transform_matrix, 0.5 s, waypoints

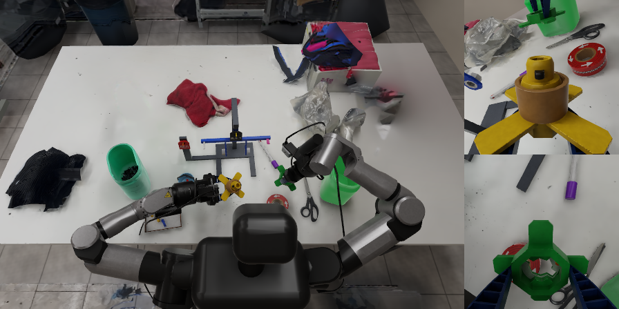R 353 -175 164, 21 24 -95, 54 -84 -9, 62. L 337 57 124, 29 -90 -34, -90 -14 -41, 44. Camera -125 43 1157, 51 0 -86, -1 -100 -1
right matrix: 0.816 0.539 0.208 0.353 0.492 -0.837 0.239 -0.175 0.303 -0.092 -0.949 0.164; gripper: 0.062
left matrix: -0.317 -0.904 0.288 0.337 -0.423 -0.137 -0.896 0.057 0.849 -0.406 -0.339 0.124; gripper: 0.044

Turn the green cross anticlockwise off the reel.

right matrix: 0.944 0.325 0.056 0.392 0.319 -0.943 0.096 -0.186 0.084 -0.072 -0.994 0.080; gripper: 0.045
left matrix: -0.316 -0.904 0.288 0.337 -0.423 -0.138 -0.895 0.056 0.849 -0.405 -0.339 0.124; gripper: 0.020
